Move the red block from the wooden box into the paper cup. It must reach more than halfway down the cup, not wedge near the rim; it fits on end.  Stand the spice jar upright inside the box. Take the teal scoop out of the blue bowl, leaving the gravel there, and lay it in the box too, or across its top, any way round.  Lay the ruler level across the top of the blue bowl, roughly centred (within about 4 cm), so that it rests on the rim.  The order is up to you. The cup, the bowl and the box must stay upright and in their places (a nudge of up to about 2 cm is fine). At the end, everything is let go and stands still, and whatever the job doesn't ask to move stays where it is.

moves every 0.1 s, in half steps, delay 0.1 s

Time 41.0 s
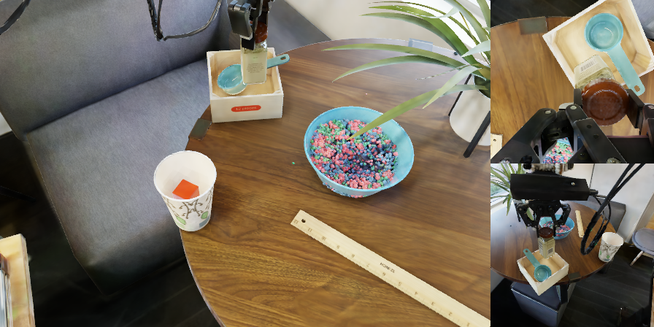C553 R509623402499600502541499591046e426558314

R516490498
R515492496
R516494500
R514494504
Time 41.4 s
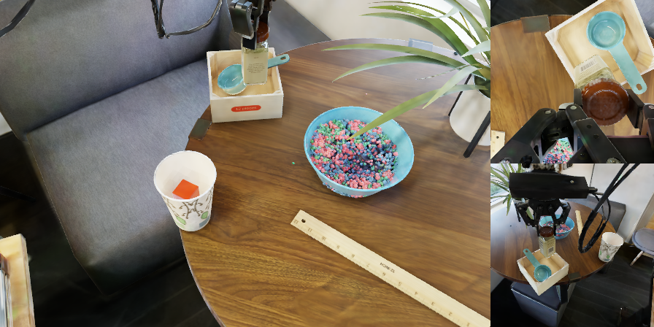C553 R509622401499600500541501591046e427559315

R511492504
R505492503
R501492502
R498494501
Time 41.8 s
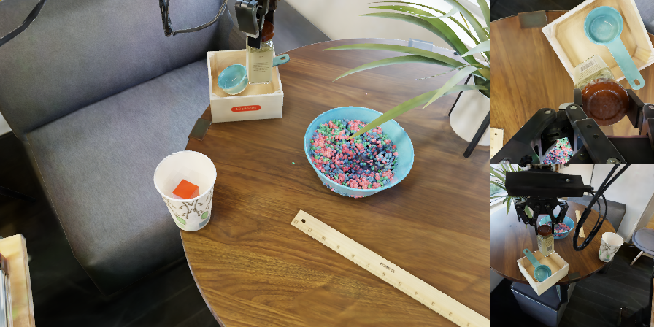C553 R511622402499600499542501591046e428561316

R497498500
hold
R496502498
R498502497
R498502497
R498502497
R498502497
R498502497
R498502497
hold
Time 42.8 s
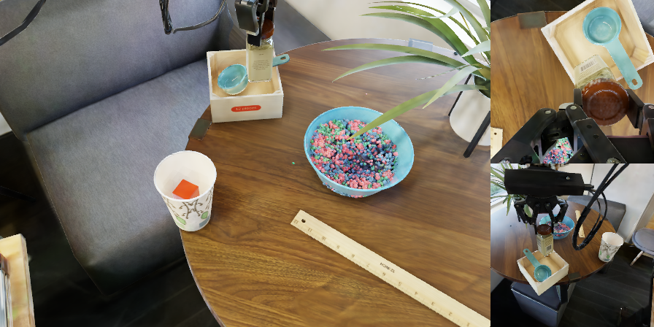C553 R511621402499600500541501591046e428561316

hold
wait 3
R505514506
R510532513
R510554513
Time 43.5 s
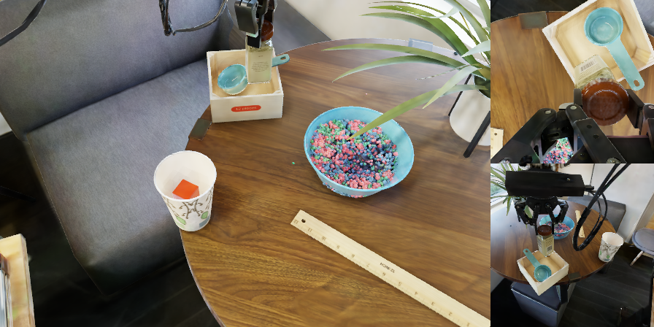C553 R511622402499600499541501591046e428561316

R511568514
R511560514
R511556511
R510546510
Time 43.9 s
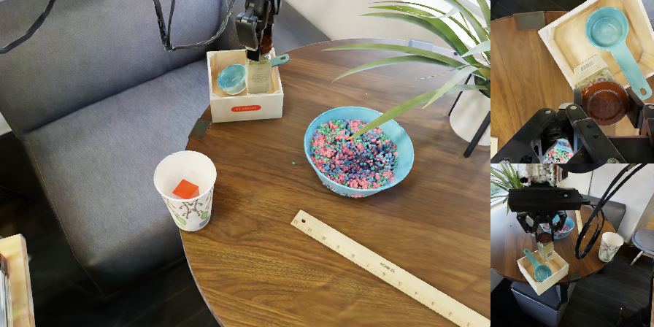C553 R511630402498600499541502591046e428561316

R510540510
R510530510
R512526509
R512524509
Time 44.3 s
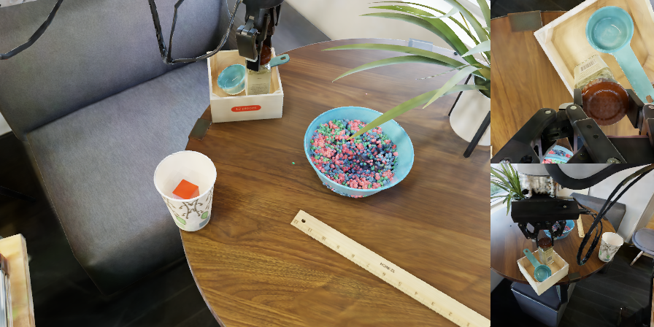C553 R511635402498600499541502591046e429561316

R512526509
R512526509
R512524509
R512524509
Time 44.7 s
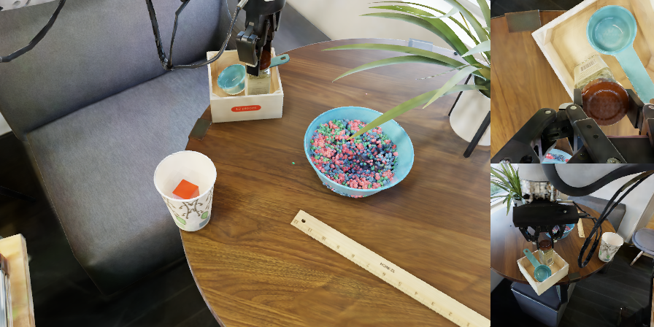C553 R511638402498600499541502591046e429561316

R512518509
R512514509
R513510510
R513508510
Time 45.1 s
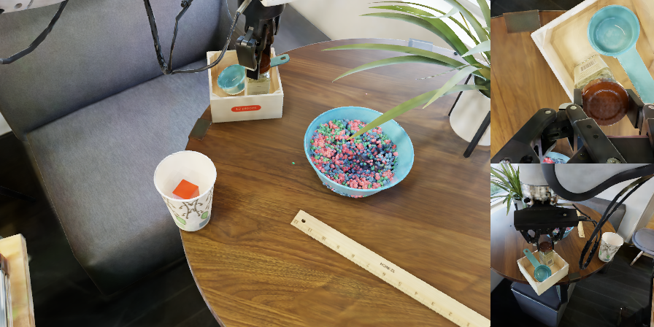C553 R511639402498600499541502591046e429561316

R512508509
R509506505
R507504505
R504500505
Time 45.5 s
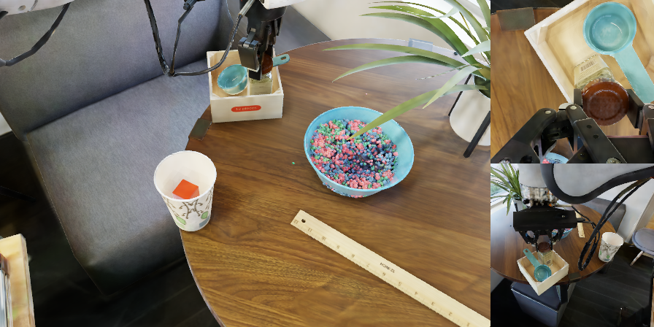C553 R512640403499600500541501591046e429562317

R502500503
R502500503
R502500503
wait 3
R498500501500500500515
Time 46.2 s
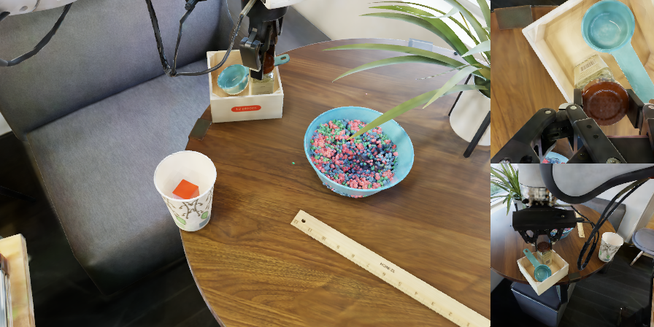C553 R512640403499600500541500591046e429562317

R498500501500500500515
R497500500500500500515
R497500500500502500508
hold
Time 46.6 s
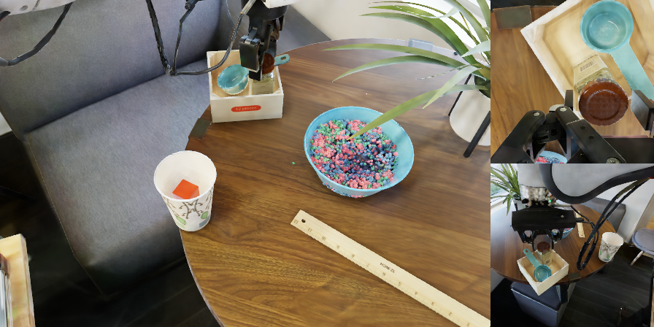C553 R512640403499600500541500591061e429562317

hold
hold
hold
hold
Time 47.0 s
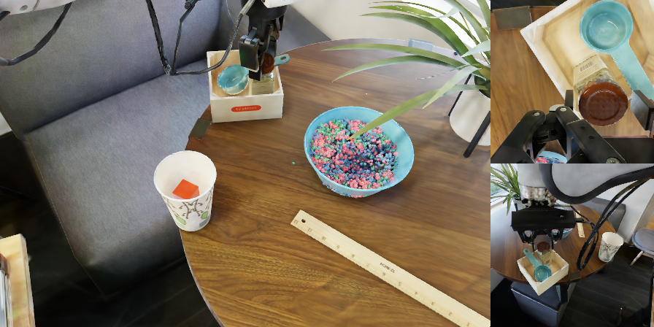C553 R512640403500600500542500591061e429562317

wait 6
R499484498
R499464498
R499434493500500500487
R502406486500500500487
R517400444498502501490
R532406408498504501500
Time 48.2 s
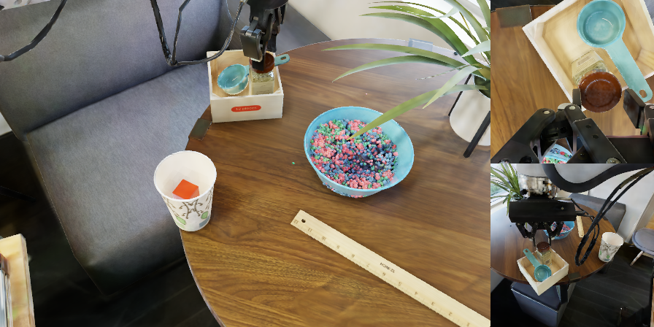C553 R513633403501600501542499591047e429561316

R550434366498506504500
R559458342499506506500
R560482328499506506500
R552494327501506507500
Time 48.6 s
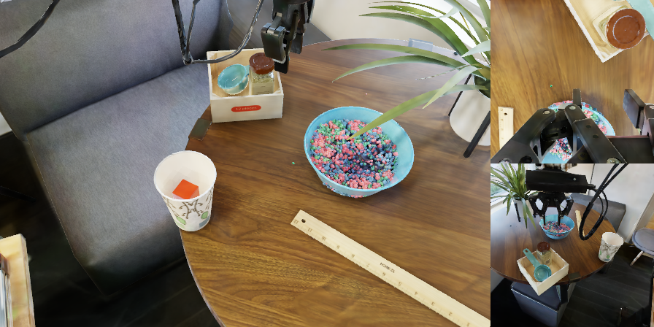C553 R523623385503600499547499588047e428558310

R548506332503506508500
R546512339505506506500
R548528345505506503500
R549542349507506502500
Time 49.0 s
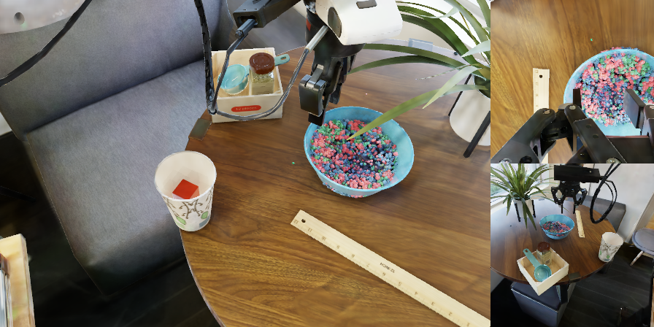C553 R534625359501600497553502585047e429555302

R547566359507504502500
R544584366507504502500
R538600386507502502500
R533610403507502502500
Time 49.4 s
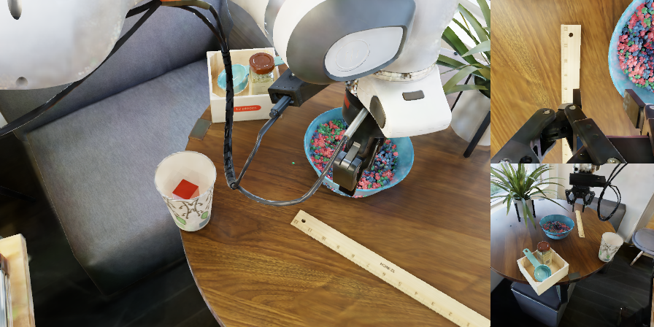C553 R544634335500600497557502582047e431554297

R525598435506500501500
R518584458506498501500
R510552484506496501500
R504524499507496499500
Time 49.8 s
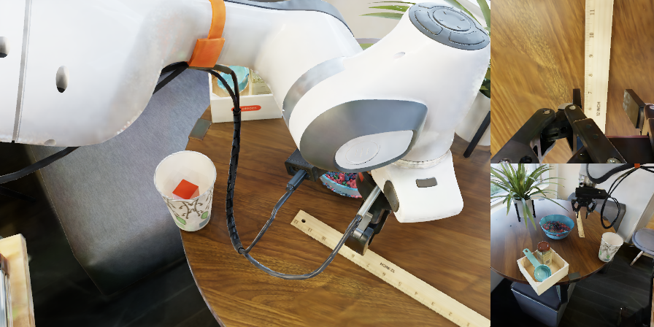C553 R548649323500600497559502581047e434556295

R501504504507496499500
R499496506507496499500
R498496504506496501500
R498496504506496501500
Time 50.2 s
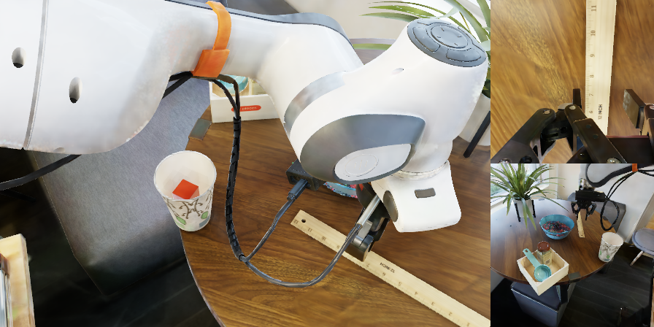C553 R548651323500600498559502581047e435556295

R498496501506496501500
R500496500
R497496500
R497496502
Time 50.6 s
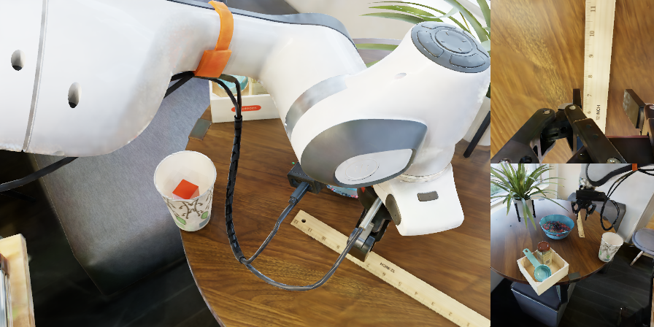C553 R548651323500600500558500582047e435556294

R495498504
R497500502
hold
hold
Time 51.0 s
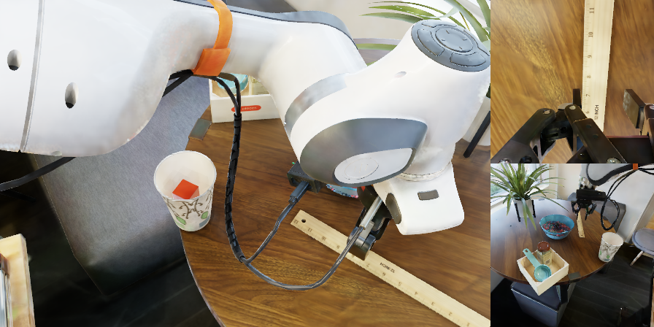C553 R548651324500600500557500582047e435556294

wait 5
R498518501
R498532501
R498542501
R501536502
R506534501
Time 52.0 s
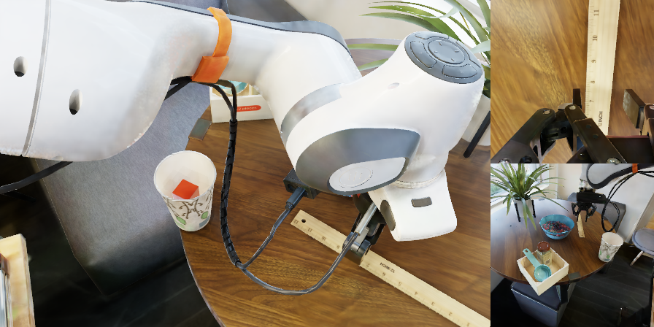C553 R547654323500600500557500582047e435556294

R508530501
R510530503
R510532503
R511528504
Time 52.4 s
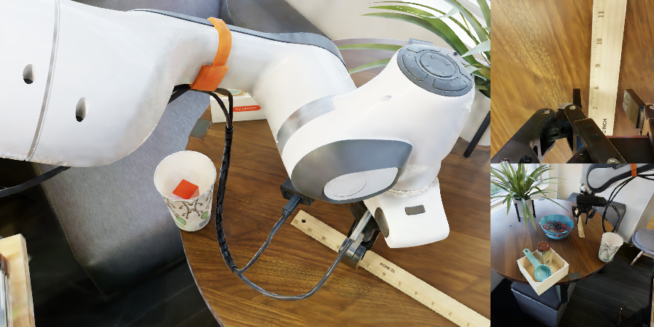C553 R546657323500600500558500582047e435556294

R511528504
R511526504
R511524504
R511518504
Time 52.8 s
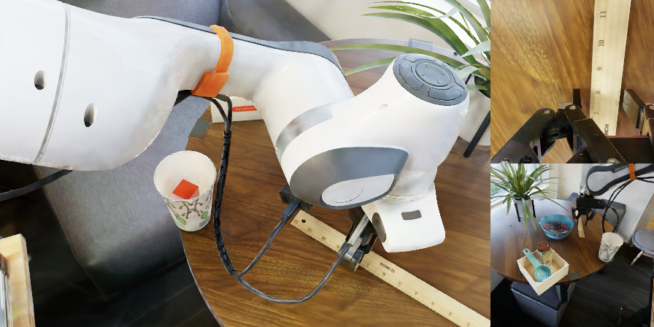C553 R546660323500600500558500582047e436557294

R512514503
R512512503
R512510503
R511510504
R510510503
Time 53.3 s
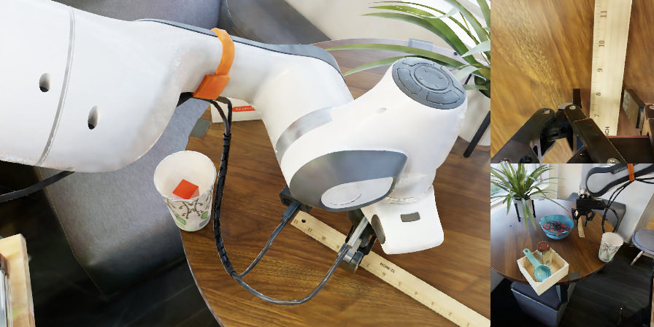C553 R547661323500600500558500582047e436557295

R510506503
R508502501
R508500501
R506500501
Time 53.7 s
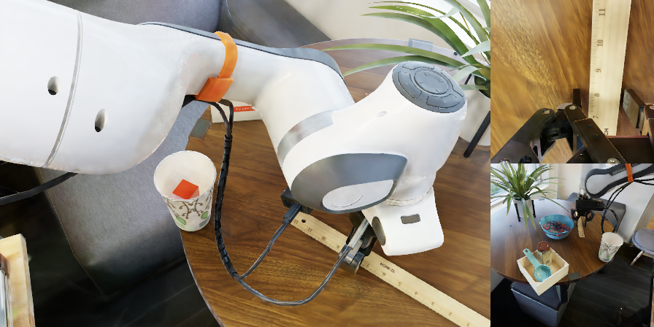C553 R547662324500600500558500582047e437558295

hold
hold
hold
hold
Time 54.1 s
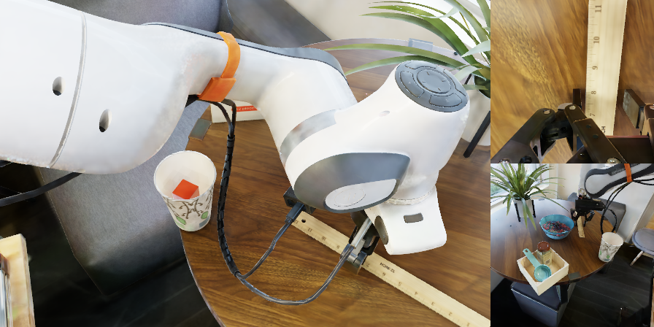C553 R548662324500600501558499582047e437558295

R498500497498500501460
R498500497498500501460
R496500498498500501460
R494502499498500501466
